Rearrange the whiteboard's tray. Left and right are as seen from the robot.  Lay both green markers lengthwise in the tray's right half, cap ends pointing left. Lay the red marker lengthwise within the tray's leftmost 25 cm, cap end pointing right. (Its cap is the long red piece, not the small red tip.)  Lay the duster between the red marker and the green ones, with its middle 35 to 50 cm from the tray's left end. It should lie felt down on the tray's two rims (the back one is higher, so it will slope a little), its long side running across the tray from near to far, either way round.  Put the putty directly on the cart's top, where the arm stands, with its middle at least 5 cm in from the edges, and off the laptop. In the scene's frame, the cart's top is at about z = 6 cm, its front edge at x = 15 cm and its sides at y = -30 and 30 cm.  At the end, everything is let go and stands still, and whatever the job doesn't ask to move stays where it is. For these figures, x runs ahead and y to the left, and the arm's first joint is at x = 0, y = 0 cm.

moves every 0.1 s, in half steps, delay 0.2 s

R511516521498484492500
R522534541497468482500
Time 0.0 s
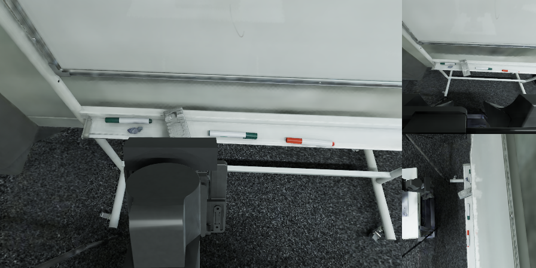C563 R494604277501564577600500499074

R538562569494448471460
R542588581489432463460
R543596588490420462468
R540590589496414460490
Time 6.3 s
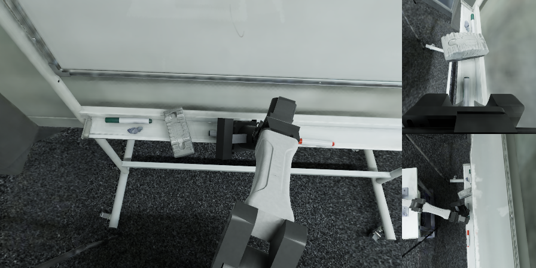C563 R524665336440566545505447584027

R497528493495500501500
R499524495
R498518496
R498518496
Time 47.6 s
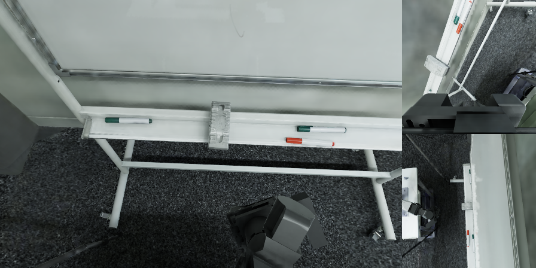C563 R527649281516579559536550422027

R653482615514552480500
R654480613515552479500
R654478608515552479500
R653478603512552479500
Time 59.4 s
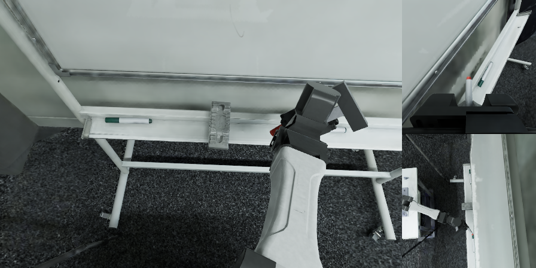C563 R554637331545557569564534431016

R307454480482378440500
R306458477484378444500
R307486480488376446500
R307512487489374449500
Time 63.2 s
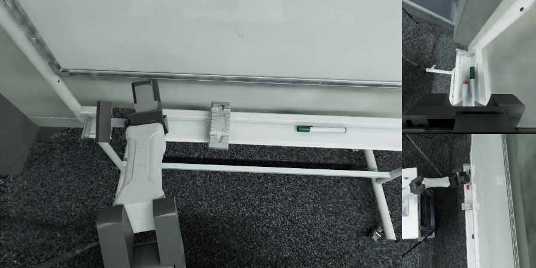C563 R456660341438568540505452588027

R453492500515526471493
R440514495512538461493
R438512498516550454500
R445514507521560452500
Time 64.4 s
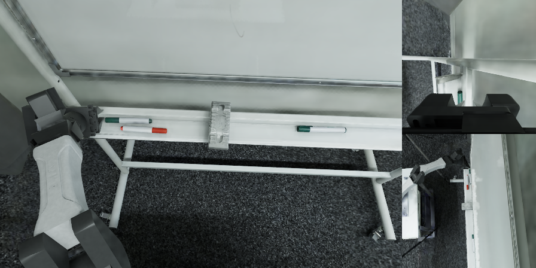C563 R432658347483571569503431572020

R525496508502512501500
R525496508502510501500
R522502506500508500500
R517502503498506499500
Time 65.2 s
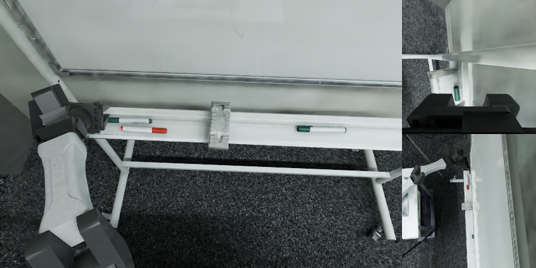C563 R436656348487570570507430571020

R495504497
R496502500
R496500500
R496498500
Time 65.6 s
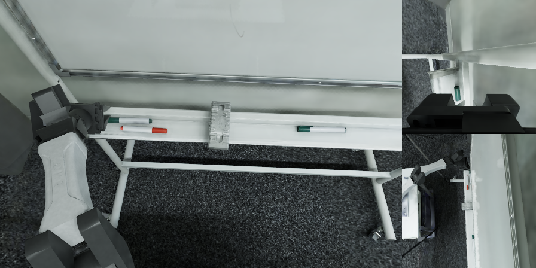C563 R436657348487570570507430571020

R496498500
hold
R497514498
R498532496497498498500
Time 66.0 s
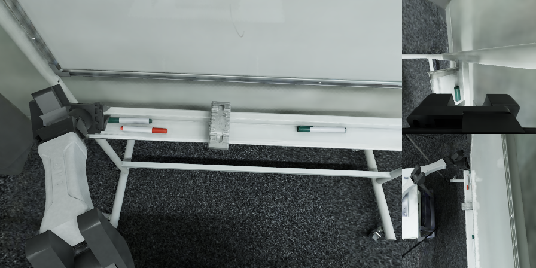C563 R436657348487570570507430571020

R500550493493498496500
R503564490490498497500
R503560490490498497500
R502546492493498496500
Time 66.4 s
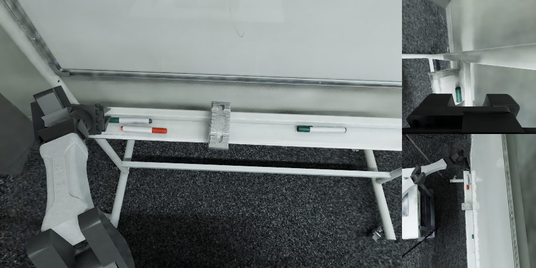C563 R436662348488572569506432573020

R500532493
R499524495
R500520496497498498500
R502524492
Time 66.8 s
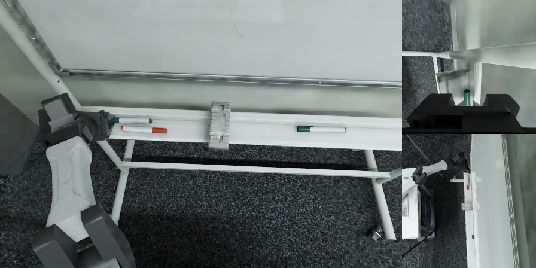C563 R436667347489574567505433574020

R502526492
R502524492
R502520492
R502520492
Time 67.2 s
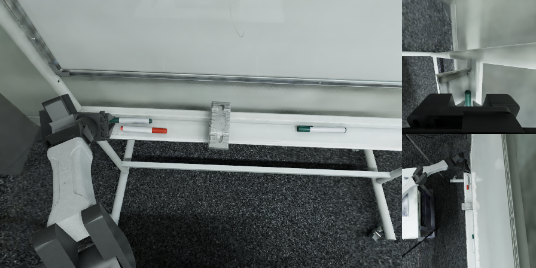C563 R436668347489574567505433574020

R502520492
R502520492
R502520492
R502516492
R500510496
R501510494
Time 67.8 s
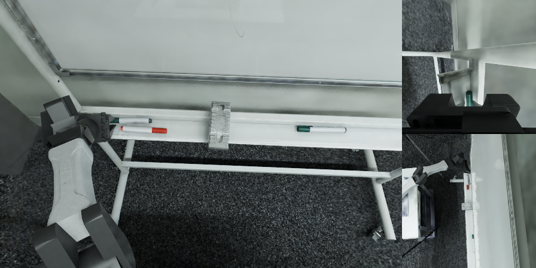C563 R437669347489574567505434575020

R501508494
R501508494
R499508495
R499508495
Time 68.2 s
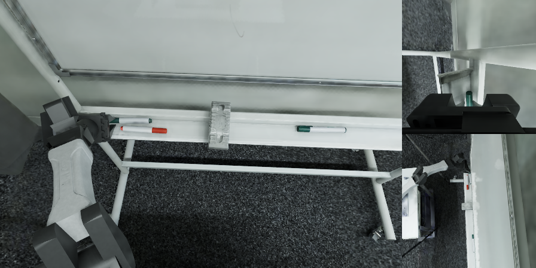C563 R437669347490574567504433574020

R499508495
R499508495
R499508495
R500506496
R500506496
R499506495
R499506495
R499506497
R499506497
R499506497
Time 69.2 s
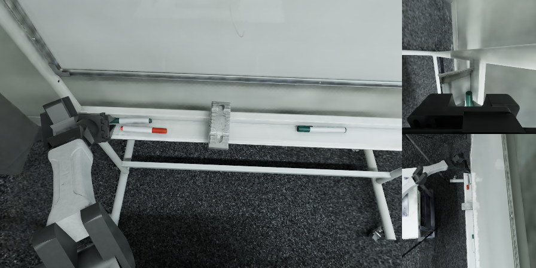C563 R437669347490574567504433574019

R499504497
R498504499
R498504499
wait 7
R497502505
R497502512
R500504519
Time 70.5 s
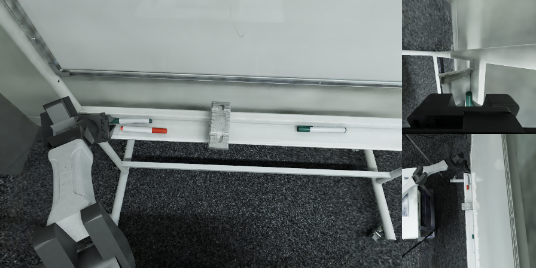C563 R436669347489574566504434575019

R500504523
R500504523
R503504523507500500500
R508504519505500499500
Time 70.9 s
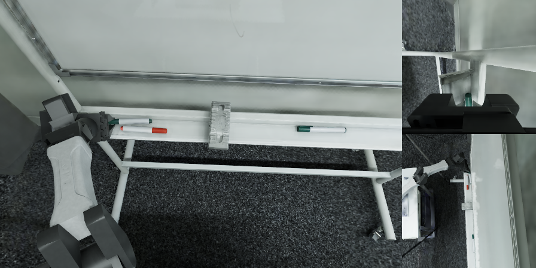C563 R435669347489576564504436577019

R509504517505500499500
R510504515507502497492
R511502513505502496492
R511502513505502496495
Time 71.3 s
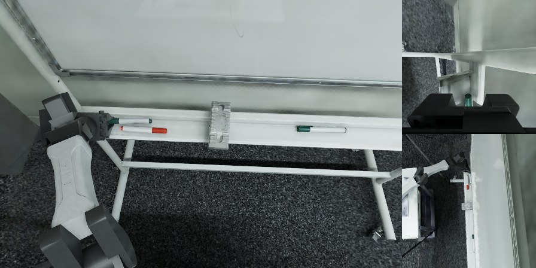C563 R435669347488576564504436577018

R511504513507502497500
R511504513507502497500
R512504512505502496506
R508470510510502499500
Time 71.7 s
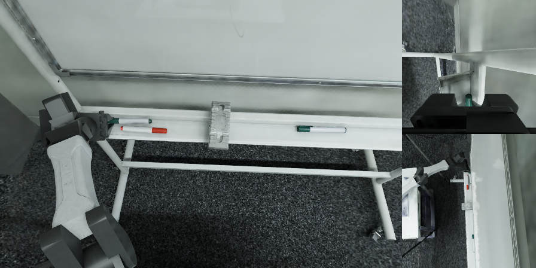C563 R435669347488576564504436577016

R505434508515502502500
R502412508519502504500
R501388510521502503500
R500390519523502504500
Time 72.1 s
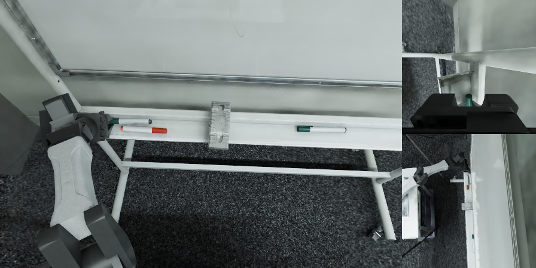C563 R435669346487576563505436577015

R502392524526504504500
R501392529527504502500
R500392531527504502500
R502392532525504501500
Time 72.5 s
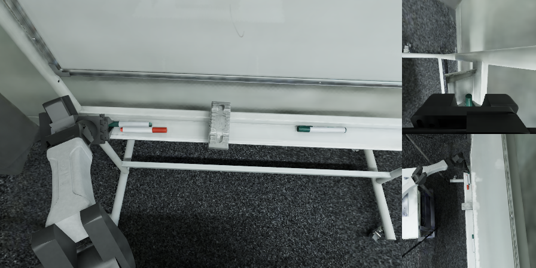C563 R435669344486577563505437578015

R502392532525504501500
R502394532525504501500
R501404529522504502500
R505428519517504499500
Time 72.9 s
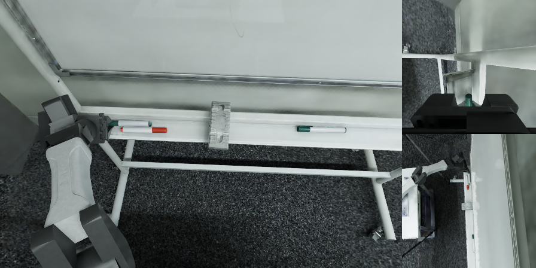C563 R435665346485574565506435576015

R504460512511502497500
R503490507
R503508502
R502510501
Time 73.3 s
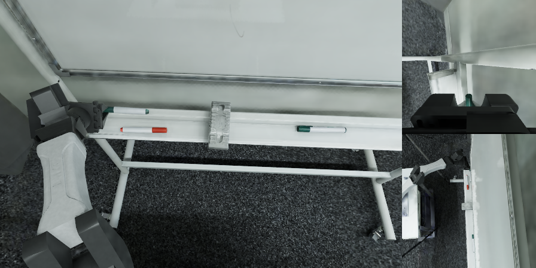C563 R435655349486568572508429570015

R500510500
R498510499
R498510499
R498510499
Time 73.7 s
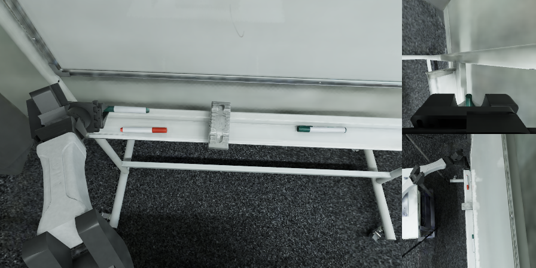C563 R435655349486568572507428570015

R498510499
R500510500
R500510500
R498510499
R513472498503498499500
R528434500510496499500
R556422492511490493500
R587406487514488488500
R623400485514484480500
R645410479512484477500
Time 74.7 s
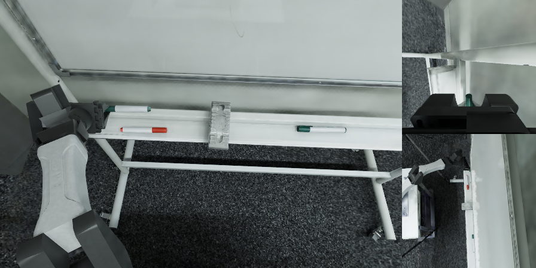C563 R440649347486566574502426567015

R656426472508482475500
R655440467506480474500
R653450463502480478500
R650456459501482482500
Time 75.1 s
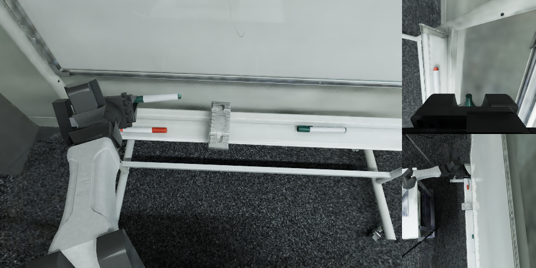C563 R466637345490563577490422562015

R650462459500486488500
R649468456497490493500
R646502454489496503500
R645534449480500509500
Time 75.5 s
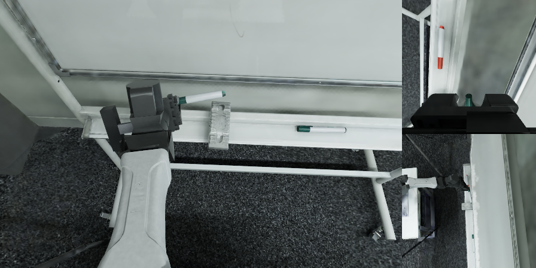C563 R494632340493564577483424562015

R642544450478504517500
R642540450480508521500
R642534466488508521500
R641532482493508519500
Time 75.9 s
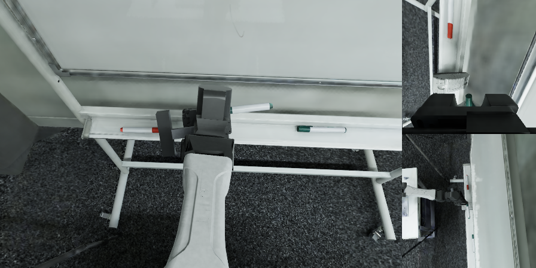C563 R522637332495572569492430571015

R641546498495504516500
R639566501493502512500
R628580511495498509500
R620580518499496506500
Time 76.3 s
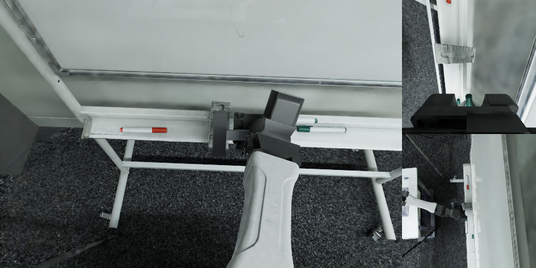C563 R549640330496573568503432573015

R603578522500492504500
R594576521500492504500
R576574517498492503500
R563574512497492505500
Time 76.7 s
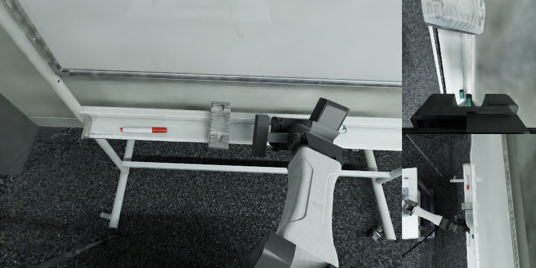C563 R568650333496573568505432573015

R531576502495494509500
R508578495494494510500
R494568490492496509500
R490558489492496509500
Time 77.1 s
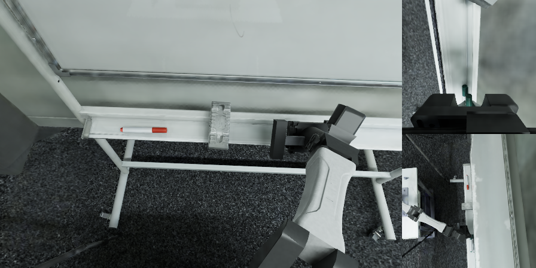C563 R578661335494574567504433575015

R493540491496498507500
R495528492497498505500
R494524494497498505500
R497524493497498505500
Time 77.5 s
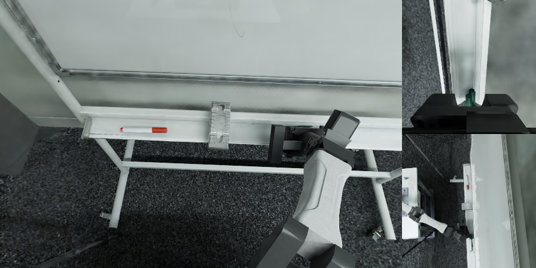C563 R578665335493576565504435576015

R496524495499498506514
R497524493499498506513
R497524493497500505508
R498520492
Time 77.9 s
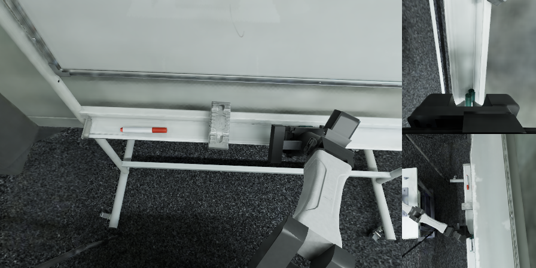C563 R578665335492575565504435576025

R501512494
R501506494
R500504496
R500506496
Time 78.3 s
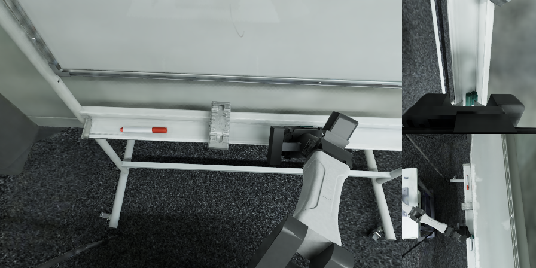C563 R577667335491576565505435576027

R498506496
R498504496
R498506496
R498506496
R499504497
R498502499
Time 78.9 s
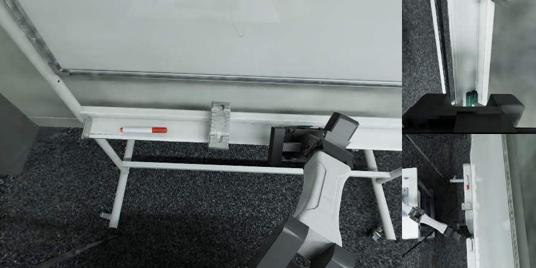C563 R577668334491576565505436576027

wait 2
R504436505510500494500
R509370512519500488500
R512322514525500485500
R517276519531500479500
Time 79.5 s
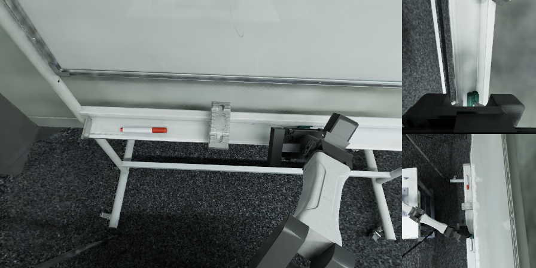C563 R577668334491576564505436576027

R509294501527500481500
R498338480520500486500
R482394445509502493540
R472430423499502497540
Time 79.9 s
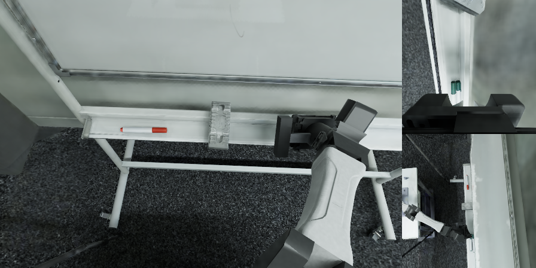C563 R578644334496569572501428569027

R464438404497502498533
R465426402498504496511
R471440413496502495500
R478464424495502497500
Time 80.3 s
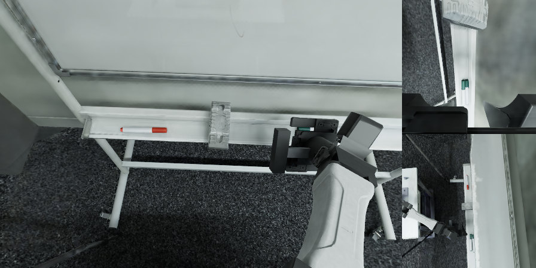C563 R571644318493575566506434575073

R489476452496500495500
R497478475
R503464495503500490500
R504456500506500490500
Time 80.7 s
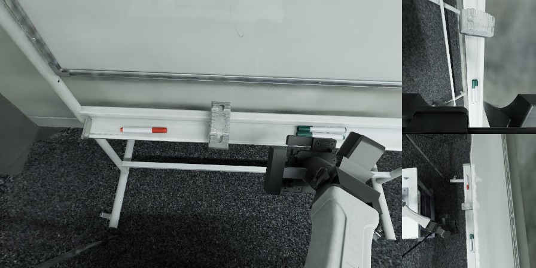C563 R567645308492578562508438578073

R506454501506500490500
R506452501506500490500
R505454503506500490500
R505466503504500493500
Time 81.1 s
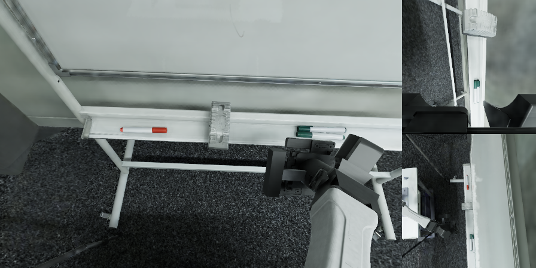C563 R567644308492578562508438578073

R501484503
hold
hold
hold
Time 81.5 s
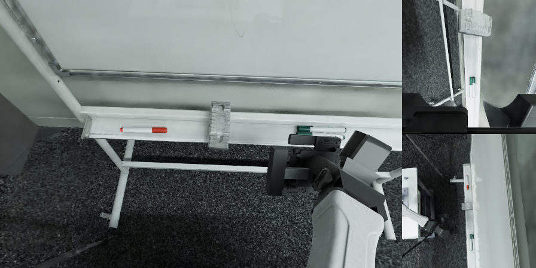C563 R568639308495576564506436577073

hold
R500500504
R502498504
R502498504
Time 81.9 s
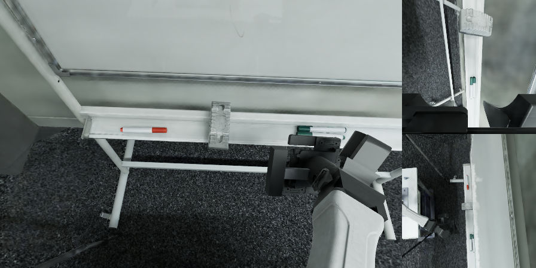C563 R568639308495577564506436577073

R502498504
hold
R499504502
R500506500
R500506500
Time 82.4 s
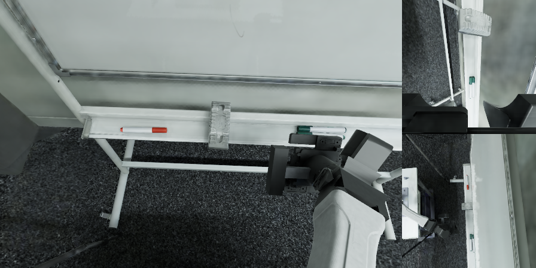C563 R568638308496576564506436577073

R500506500
R499506502
R500506500
R500504500
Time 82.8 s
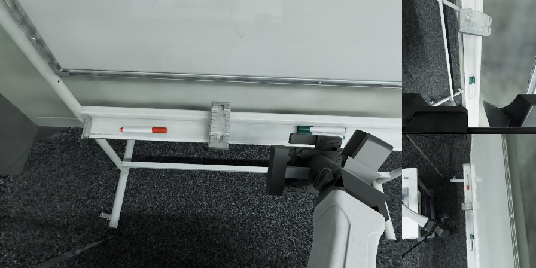C563 R568638308496576564506436577073

R500506500
R499504502
R500504500
R500504500
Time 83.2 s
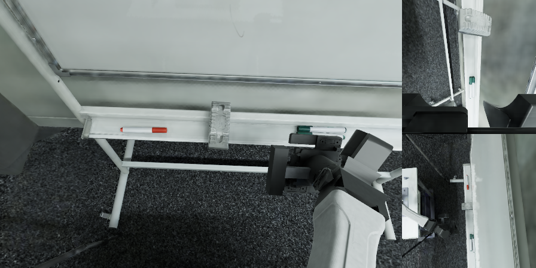C563 R568638308496576564506436577073

R500504500
R499504502
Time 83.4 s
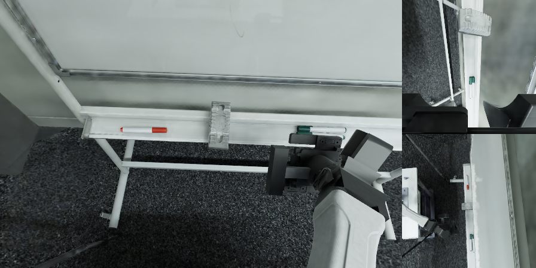C563 R568638308496576564506436577073

done
